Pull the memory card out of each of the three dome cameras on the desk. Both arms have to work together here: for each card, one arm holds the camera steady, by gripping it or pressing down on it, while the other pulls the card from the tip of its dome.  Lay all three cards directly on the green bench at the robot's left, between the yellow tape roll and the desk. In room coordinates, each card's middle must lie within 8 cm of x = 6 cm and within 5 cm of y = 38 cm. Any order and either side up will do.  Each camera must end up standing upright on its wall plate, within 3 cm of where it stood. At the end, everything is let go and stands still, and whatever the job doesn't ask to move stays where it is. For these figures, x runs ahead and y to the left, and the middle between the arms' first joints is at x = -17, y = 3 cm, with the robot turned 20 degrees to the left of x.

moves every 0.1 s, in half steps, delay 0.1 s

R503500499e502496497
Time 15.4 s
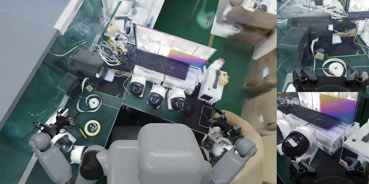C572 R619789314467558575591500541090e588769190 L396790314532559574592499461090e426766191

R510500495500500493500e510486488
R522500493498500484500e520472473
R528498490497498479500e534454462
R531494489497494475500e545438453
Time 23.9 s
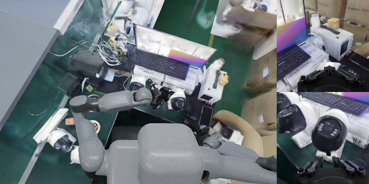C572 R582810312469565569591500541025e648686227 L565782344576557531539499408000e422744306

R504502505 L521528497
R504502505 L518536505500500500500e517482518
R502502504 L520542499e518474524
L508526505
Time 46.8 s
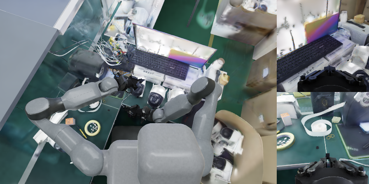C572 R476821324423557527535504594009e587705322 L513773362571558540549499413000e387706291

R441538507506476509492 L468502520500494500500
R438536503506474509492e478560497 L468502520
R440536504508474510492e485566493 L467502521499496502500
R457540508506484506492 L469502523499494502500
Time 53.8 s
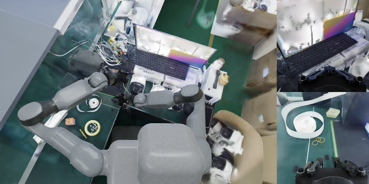C572 R454837346432570521529499596024e579729320 L496772373568558545556499417000e382703284

R494508506
R493506500
R496508499
R497508501e507522490
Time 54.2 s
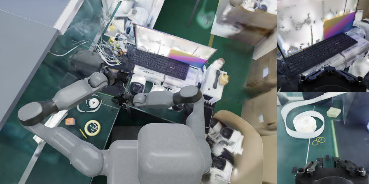C572 R453839346432570521529500596024e578732319 L496772373568558545556499417000e382703284

R498508499e508524488
R500510500
R502508501
R503508499
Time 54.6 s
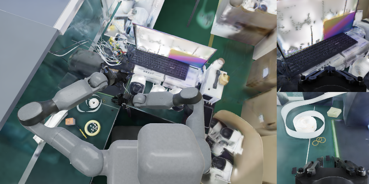C572 R452840346431569521528500596024e579734318 L496772373568558545556499417000e382703284

R503508499
R504508498
R506508499
R504508498
R504508498
R506508499
R506508499
R504508498
R504508498
R506508499
R506508499
R504508498
R504504498
R506502499
R505502496501498498476
R504502498501498498476
R502502497500500500486
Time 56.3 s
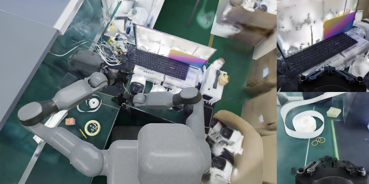C572 R452840347431569521528499596012e579735318 L496772373568558545556499417000e382703284

R502500497500500500492
R502500497500500500492
R501500498500500500492
R500494500
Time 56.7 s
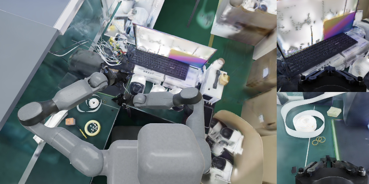C572 R453840346431570521528499596010e579734318 L496772373568558545556499417000e382703284

R500486500
R499476497
R495468497e518502495
R494476498e513506494
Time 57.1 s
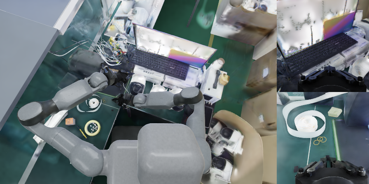C572 R453838345432570520528499596010e580733318 L496772373568558545556499417000e382703284

R494486501
R497496501
R496496502
R496496502
R496496502
R498496503
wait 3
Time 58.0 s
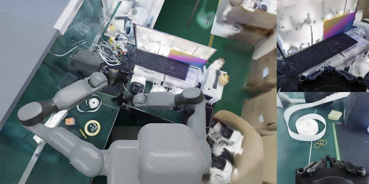C572 R452836345431570521528499596010e581734317 L496772373568558545556499417000e382703284

R495498482500498500492
R491498463500496500492
R486498441499492502492
R485500431499490502492
R484504433500492500492
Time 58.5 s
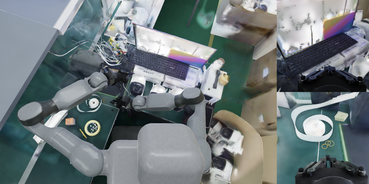C572 R450835338430569519525499597009e581735317 L496772373568558545556499417000e382703284

R485508435500492500492e502528487
R488514449497494501492e503532485
R493516467
R496518481
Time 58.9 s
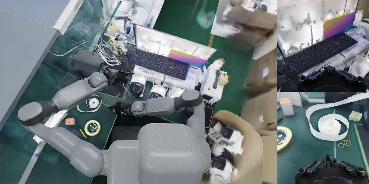C572 R448837328429569516521500598009e581739315 L496772373568558545556499417000e382703284

R495516485
R499512490501498498516
R501506496501498498516
R502498501500500500512e508512491
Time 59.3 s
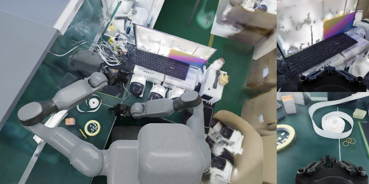C572 R447839325429569515521500598016e581741314 L496772373568558545556499417000e382703284

R502494501e511514490
R508480498
R513464492
R528454494
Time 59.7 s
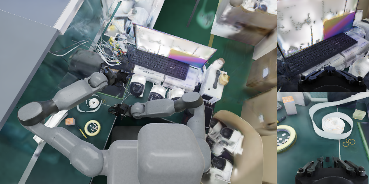C572 R448836325429569515521500598023e583741313 L496772373568558545556499417000e382703284

R538452493
R548456493
R550456492
R552458493
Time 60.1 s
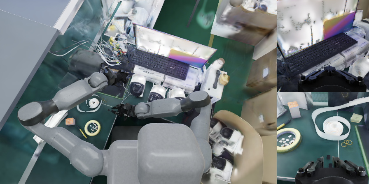C572 R455828322429569515521500598023e591736313 L496772373568558545556499417000e382703284

R549458494
R531476496
R513492502
hold
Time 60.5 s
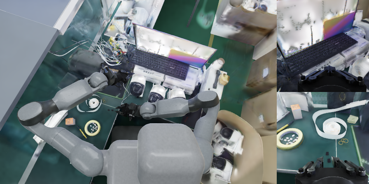C572 R462821321429569515521500598023e599732312 L496772373568558545556499417000e382703284

hold
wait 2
R512496503501508498500 L501508498
R523490508499518497500 L504514498
R537482510498526499500 L504522498
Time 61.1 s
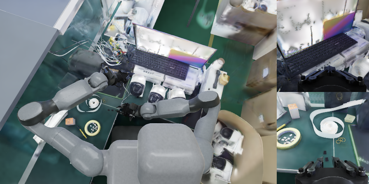C572 R464821323431569519526499597023e601732311 L496773372568558545556499417000e382703285

R545478512498534499500 L504522498
R550478511496536499500 L501522498
R549476508496536499500 L502520497
R551476514498538499500 L504522498
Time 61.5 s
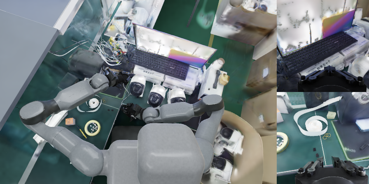C572 R473817326438571535548499588023e606735307 L497777372568558545556499417000e383704286

R546476511497536501500 L504524498502498501500
R546480511496536499500 L504524498
R545482515496536499500 L506524494
R541484514497536501500 L508522495
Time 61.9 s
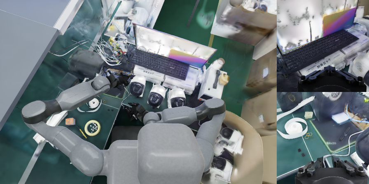C572 R484812330451572549570500571023e609739303 L498781372567558546557500418000e384706287

R541488517498536499500 L504524498
R535492516498536499500 L503524499e502520501
R532494516497536501500 L501524498e503520499
R513498506497520501500 L500512500
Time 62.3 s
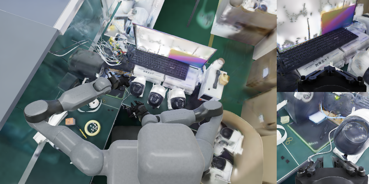C572 R494810334467573560587499549023e607744301 L499785371567558546557500418000e385708288

R512500508497518501500 L502508501
R521502516498524499500 L503510502
R519504515498522499500 L503512499
R507504507499512502500 L500508500
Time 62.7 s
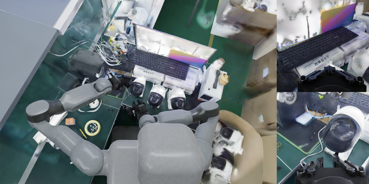C572 R498810337478574563594499535023e604747301 L500787371567558546557500418000e385709288

R507504507499510502500 L500508500
R513502509500512500500 L500508500
R511502509498512499500e486498510 L501510498
R507502507498510499500e485496512 L500508500
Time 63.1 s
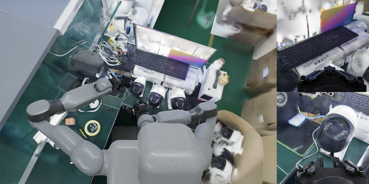C572 R500810338483575564596499527023e602749300 L500788371567558546557500418000e385710288

R506500509501508498500 L501508498
R507502507500508500500 L500508500
R508502505500510500500 L501508498
R507502504500508500500 L498506499
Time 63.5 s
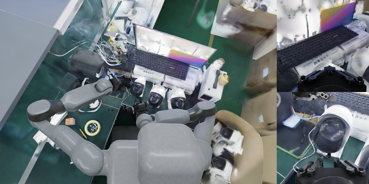C572 R502810339487575565598498521023e600748302 L501789371567558546557500418000e386710289

Re493492510 L498504499
Re496490509
hold
hold
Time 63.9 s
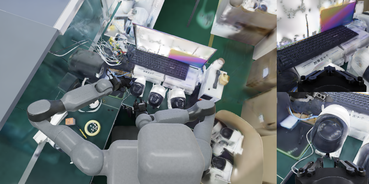C572 R502810339488575565598499519023e599748303 L501790371567558546557500418000e386711289

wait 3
R499506504500502500500 L503512499
R499512509499504502500 L505522496501500498500
R500516512 L506526494
R501516513 L502524497
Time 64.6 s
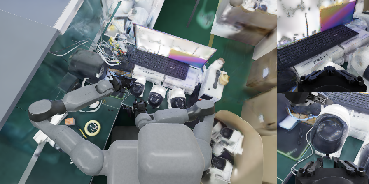C572 R502812341489575565598499517023e599748303 L501792370568557546557500418000e386712289

R502516511500504500500e493492510 L503518499
R502516511e492490512 L500516500
R498510511 L502516501
R499508509 L502516501
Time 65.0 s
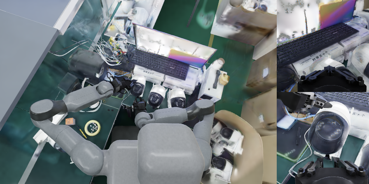C572 R502815343490575566599500516023e598747304 L501796370568557547557500418000e387713290

R499506504500500500477 L501514496
R501502503498500499477 L498514492
R500500500498500499487 L498514492
R500500500500500500492 L498514492
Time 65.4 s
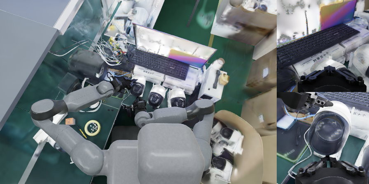C572 R502816344490575565599499516010e598747304 L502796371568556547557500418000e387714290

R500500500500500500492 L498514492
R500500500500500500492 L498514492
R502502494 L498514492
R503504488 L498514492
R502504482 L498514492
R503504478e498492506 L498514492
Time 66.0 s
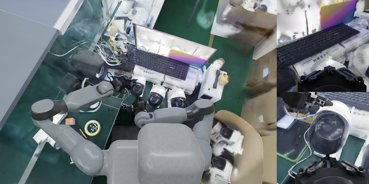C572 R502816343490575565599499516010e597747304 L502796371568556547557500418000e387714290

R500488478e494486513 L498514492
R496472481 L498514492
R493474488 L498514492
R492468483 L498486492
